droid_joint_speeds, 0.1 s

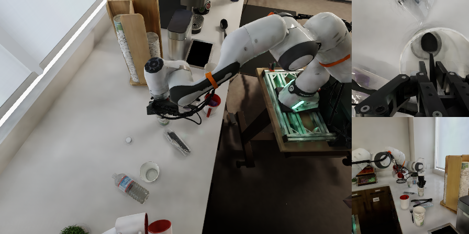R joints 10 55 -1 -62 0 115 96, 758 114 93, -3 -1 -100, 100 4 -3, 20. Camera 695 539 857, 0 -45 -89, -100 1 0

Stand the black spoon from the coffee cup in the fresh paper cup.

[0.00, -0.02, 0.00, -0.03, 0.01, 0.03, 0.00, 0.77]
